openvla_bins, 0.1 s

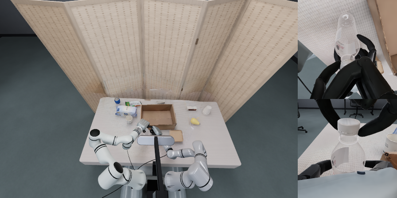R -17 317 1147, -95 24 21, -6 -78 62, 55, tips -1 96 123, -13 139 143, -18 80 87, -32 84 75, -49 86 65. L -25 275 1097, 38 70 61, 45 -71 54, 26, tips 16 96 116, 41 119 142, 31 82 79, 47 86 69, 60 82 57. Camera 1229, -1 -62 -78

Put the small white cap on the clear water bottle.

127 128 128 128 128 128 120 128 128 128 128 128 128 128 128 128 128 128 128 128 128 128 128 129 130 128 137 140 0 128 128 128 128 128 128 128 128 128 128 128 128 128 128 128
